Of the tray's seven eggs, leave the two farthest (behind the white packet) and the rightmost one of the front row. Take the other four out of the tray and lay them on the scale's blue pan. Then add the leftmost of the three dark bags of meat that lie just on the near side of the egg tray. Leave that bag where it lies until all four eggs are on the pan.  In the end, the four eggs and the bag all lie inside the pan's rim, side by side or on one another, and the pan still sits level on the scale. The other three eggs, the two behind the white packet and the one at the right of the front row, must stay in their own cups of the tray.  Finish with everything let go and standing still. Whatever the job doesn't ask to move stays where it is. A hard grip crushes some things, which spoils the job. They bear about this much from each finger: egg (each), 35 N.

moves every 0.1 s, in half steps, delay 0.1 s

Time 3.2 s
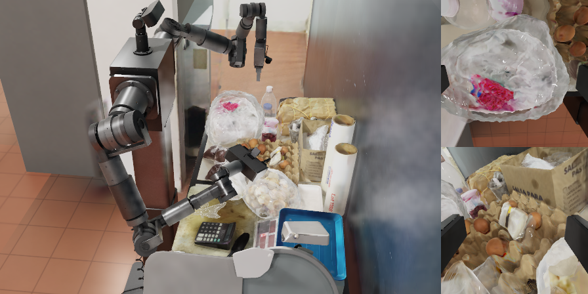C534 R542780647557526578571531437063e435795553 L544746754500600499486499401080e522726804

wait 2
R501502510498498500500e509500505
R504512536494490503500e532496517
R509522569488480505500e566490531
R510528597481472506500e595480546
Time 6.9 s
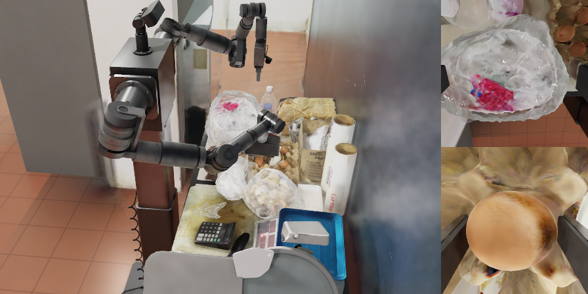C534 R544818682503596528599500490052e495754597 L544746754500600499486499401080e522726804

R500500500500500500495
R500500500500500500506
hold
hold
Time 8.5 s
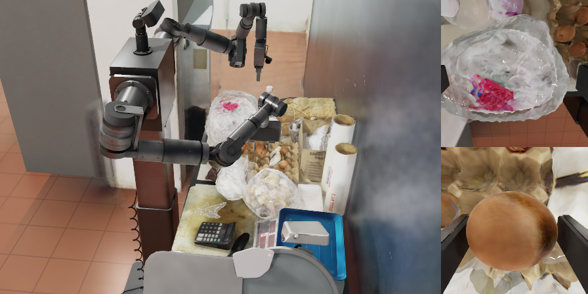C534 R544799681503596528599500490052e498748596 L544746754500600499486499401080e522726804

R512486503512510497500e489522491
R522478500514516497500e483530492
R535470492517522494500e479536490
R550466477521528492500e472544485
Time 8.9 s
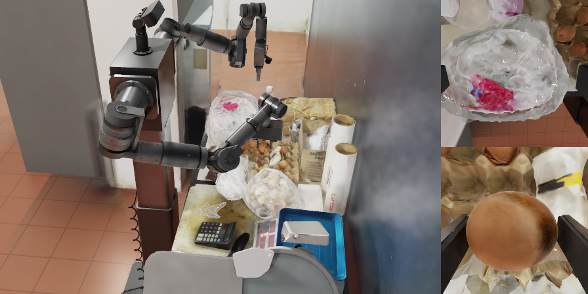C534 R549793681511592537598497479052e495753594 L544746754500600499486499401080e522726804

R566464455525536491500e468550481
R578466425525544493500e464554480
R589472388523552493500e459554478
R594482349519560494500e455554477
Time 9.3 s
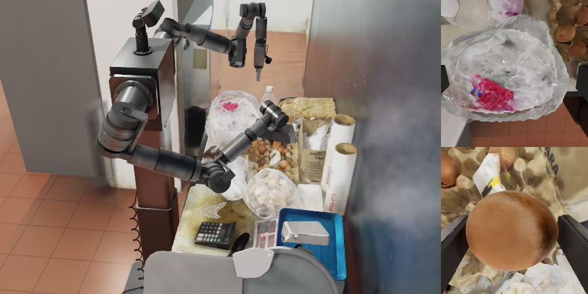C534 R567785665531583546585497448052e488764590 L544746754500600499486499401080e522726804

R590500307517568494500e451554473
R574518271514572497500e448554469
R550536239508574501500e446550470
R520550220504576502500e446546470
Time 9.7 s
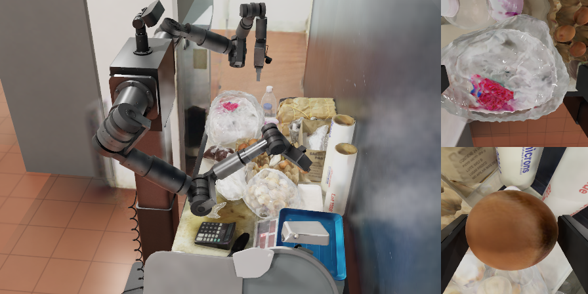C534 R584787617555578529546501411052e478774584 L544746754500600499486499401080e522726804

R488558216500574504500e446544470
R454564223497570506500e449538471
R430562242495564509500e451532473
R418554278495556509500e459526476
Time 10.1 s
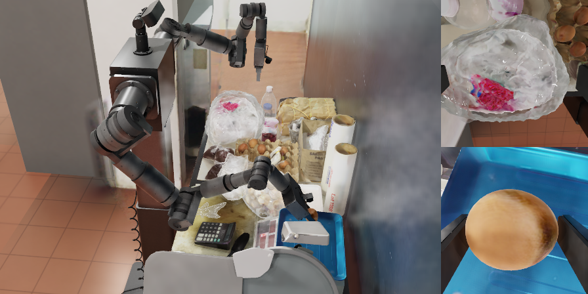C534 R577798559560580496495499400052e468782579 L544746754500600499486499401080e522726804

R418542320493546507500e464520480
R430532371495532507500e472516485
R456518428496518504500e485508492
R483508474498508502500e494504499
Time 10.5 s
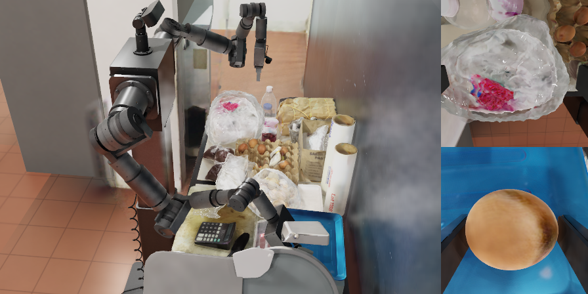C534 R563805529553582478470494405052e463785575 L544746754500600499486499401080e522726804

R495504494
hold
hold
hold
R500498500500500500514
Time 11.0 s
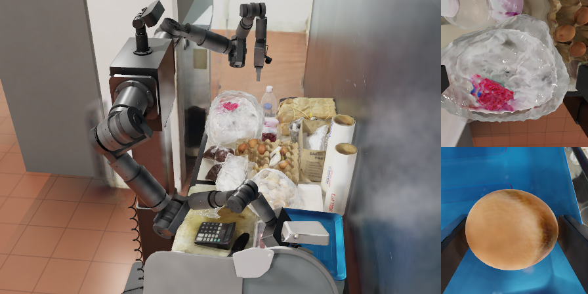C534 R563805529553582478469494405052e462786575 L544746754500600499486499401080e522726804

R500494500500500500507
R500484500
R500476498
R502470498
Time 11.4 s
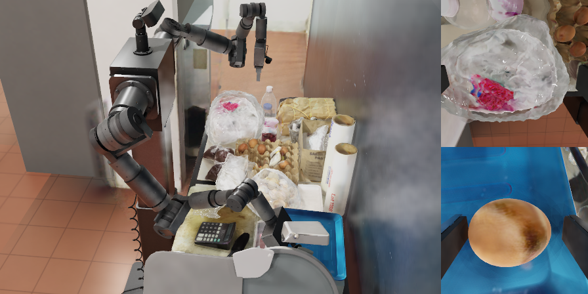C534 R563802529553582478469494405059e463785575 L544746754500600499486499401080e522726804

R502470500
R502470500
R502470498
R502470498
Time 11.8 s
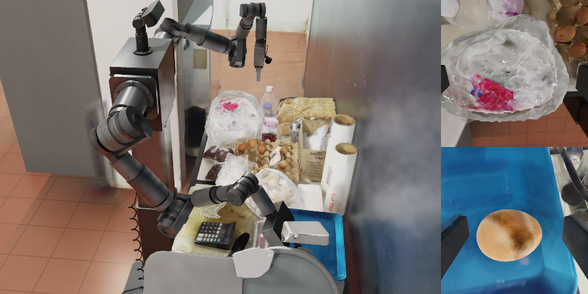C534 R563796529553582478469495405059e466783574 L544746754500600499486499401080e522726804

R502482500
R502494500
hold
hold
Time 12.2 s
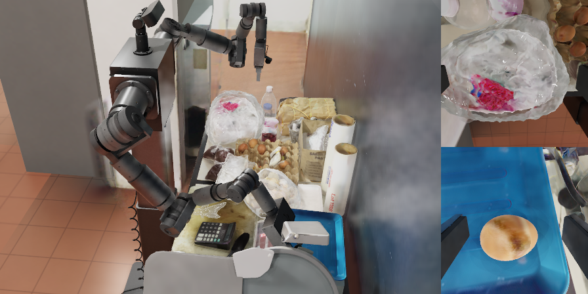C534 R563794529553582478469495405059e468782574 L544746754500600499486499401080e522726804

hold
R510498515500494500500e502498502
R537494562502480496500e507496509
R570488627503464494500e514490521
R587482690503446494500e523484528
R591474746503432490500e528480535
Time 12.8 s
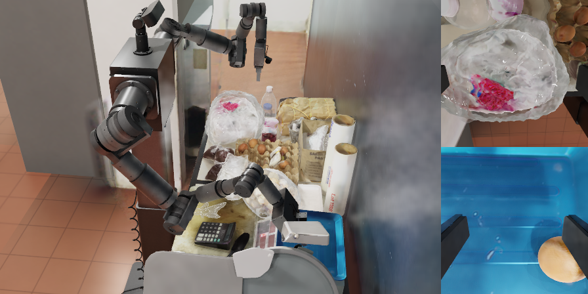C534 R576792554560580494495497400059e471780578 L544746754500600499486499401080e522726804

R575472788503424490500e529476541
R544474819501418490500e533470545
R507476831501416490500e533468547
R467486827501416494500e533466547
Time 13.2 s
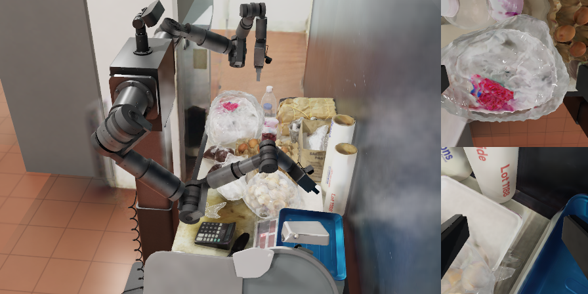C534 R586786621558575533553497415059e477775586 L544746754500600499486499401080e522726804

R434498803500420496500e531462547
R410512769498426496500e529464545
R396526728496434498500e524464540
R397538680494444501500e524466536
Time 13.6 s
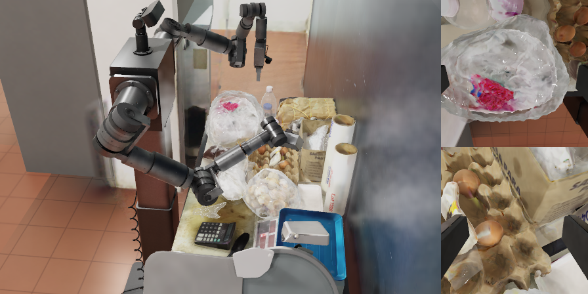C534 R568789680532574559590495457059e483768595 L544746754500600499486499401080e522726804

R406542639492454501500e520468532
R420542601492464501500e517472528
R439538571494472501500e513476523
R459530545494482501500e510482517
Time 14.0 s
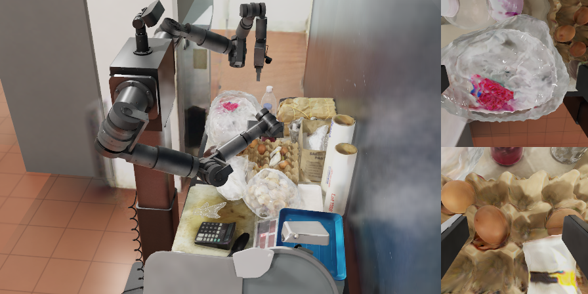C534 R550798704513577563599494486059e486762600 L544746754500600499486499401080e522726804

R480516522496490500500e507488509
R495504507e504494504
R500500500
hold
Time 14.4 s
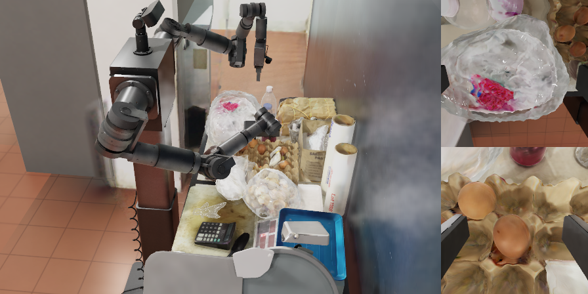C534 R547800707511578562599494490059e487761602 L544746754500600499486499401080e522726804

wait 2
R501530506e493504507
R502586516e480514518
R498598514e476514521
R493552507e487508511
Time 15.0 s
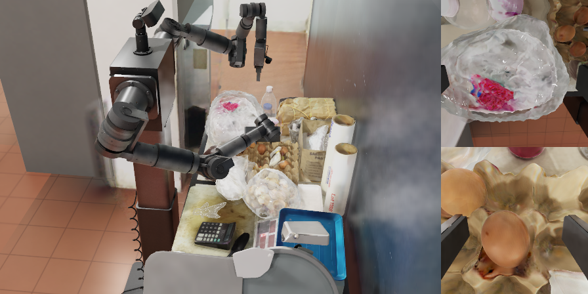C534 R548813708511578562599494490059e485762604 L544746754500600499486499401080e522726804

R494512501
hold
hold
hold
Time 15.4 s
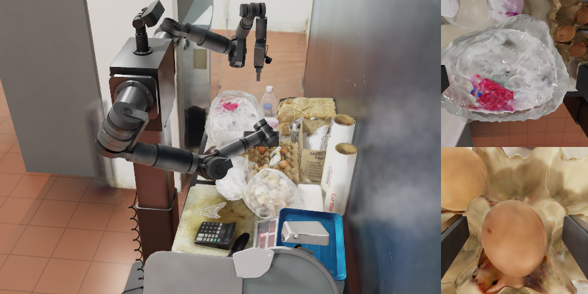C534 R548814709511578562599494490059e484763605 L544746754500600499486499401080e522726804

R500500502500502500495
R500500500500502500495
R500500500500500500492
R500502500500500502492
R500500500500500500492
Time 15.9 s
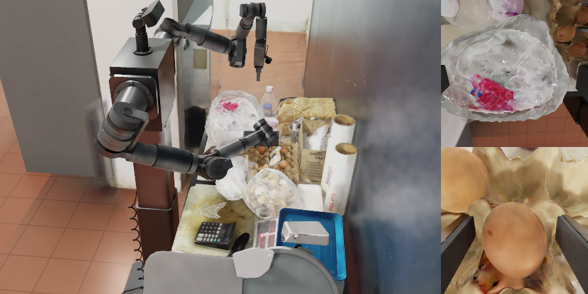C534 R548815709510578562599495490049e484763605 L544746754500600499486499401080e522726804

R500500500500500500492
R500500500500500500492
R500500500500500500492
R500500500500500500492
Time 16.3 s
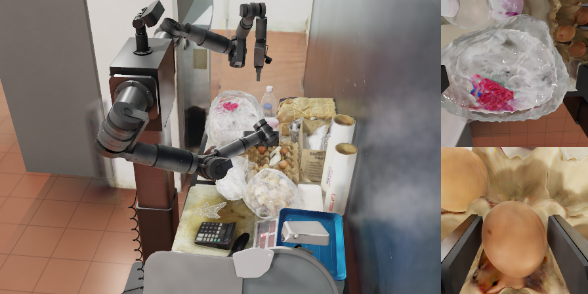C534 R548814709511578562599494490040e484763605 L544746754500600499486499401080e522726804

R500500500500500500495
R500500500500500500495
R500500500500500500506
hold
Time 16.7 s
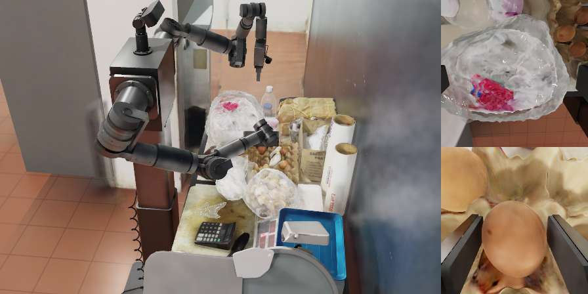C534 R548814709511578562599494490040e484763605 L544746754500600499486499401080e522726804

hold
hold
R502454498e512490495
R497374490e531474485
R499360486e534470482
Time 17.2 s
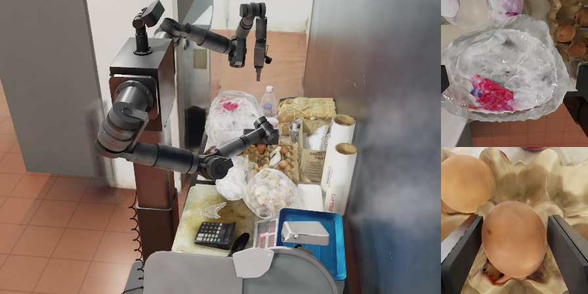C534 R546803708509578562599496490040e485761604 L544746754500600499486499401080e522726804

R503430490e517484490
R506484495
hold
hold
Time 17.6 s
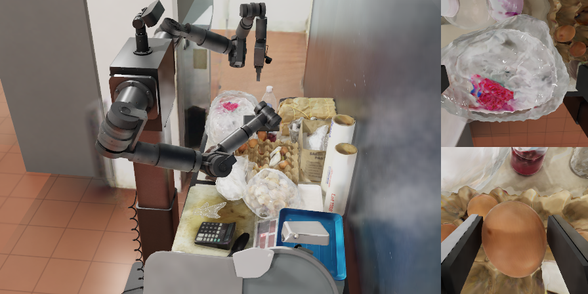C534 R547793707511578562599494490040e489759602 L544746754500600499486499401080e522726804

hold
R506498495500502500500e500502498
R524492477502508500500e499506492
R549484452504518502500e496512482
R572480424506528503500e495518474
R593478391506536501500e494524464
